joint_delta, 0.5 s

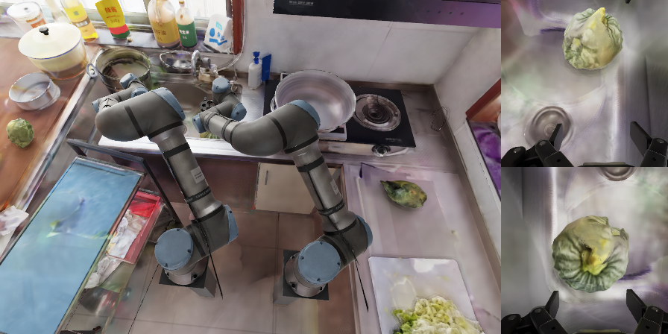R joints -50 -145 -69 -52 92 -52, 690 194 -55, 4 8 -100, 100 2 4, 88. L joints -53 -145 -68 -78 70 119, 684 444 -57, -6 -47 -88, -98 -15 15, 87. Camera -188 -9 1055, 51 2 -86, 8 -100 2

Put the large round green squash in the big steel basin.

R496473534457485490500 L499493491523496493500
